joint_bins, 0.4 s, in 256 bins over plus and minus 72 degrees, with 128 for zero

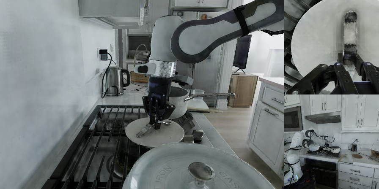R joints 4 20 19 -97 0 119 -60, 610 257 110, 1 11 -99, -99 15 1, 21. Camera 284 690 391, 63 -71 -31, -74 -67 1

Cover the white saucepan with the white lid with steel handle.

126 122 125 141 131 111 128 1
